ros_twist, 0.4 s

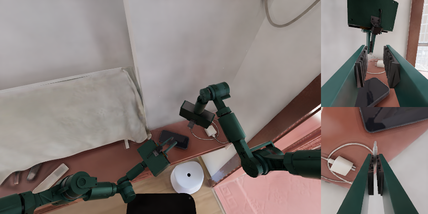R 492 -173 116, 17 -2 -98, 51 86 8, 5. L 387 -61 128, 56 -80 22, -82 -58 -1, 22. Base. Camera 63 -3 832, 61 0 -79, -1 -100 -1

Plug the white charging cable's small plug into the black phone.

right_twist: {linear: {x: -0.156, y: 0.030, z: 0.182}, angular: {x: 0.25, y: 0.42, z: -1.10}}
right_gripper: {position: 0.000}
left_twist: {linear: {x: 0.000, y: 0.000, z: 0.000}, angular: {x: 0.00, y: 0.00, z: 0.00}}
left_gripper: {position: 0.022}
cmd_vel: {linear: {x: 0.000, y: 0.000}, angular: {z: 0.000}}
